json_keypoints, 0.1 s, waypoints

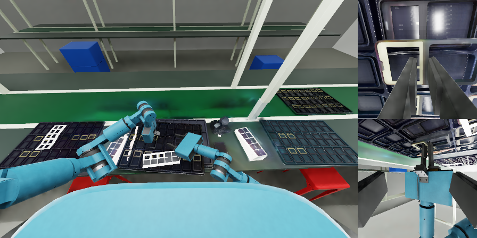R 440 28 160, 53 76 -37, -82 57 0, 67. L 507 172 66, -1 -1 -100, -100 8 0, 11. Base. Head 0 48. Camera 63 2 770, 66 -1 -75, -1 -100 0
{"right": {"points": [375.9, -63.3, 205.0, 475.4, 3.0, 160.3, 403.9, 53.1, 160.5]}, "left": {"points": [507.3, 173.1, 186.0, 491.4, 173.7, 66.1, 522.1, 171.1, 65.9]}, "base": [0.0, 0.0, 0.000], "head": [0.000, 0.838]}

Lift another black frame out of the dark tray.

{"right": {"points": [376.6, -63.3, 205.7, 475.6, 3.3, 160.2, 403.5, 53.4, 161.2]}, "left": {"points": [512.3, 160.1, 198.5, 490.6, 152.2, 80.1, 516.2, 155.7, 77.9]}, "base": [-0.1, 0.1, -0.001], "head": [0.000, 0.831]}
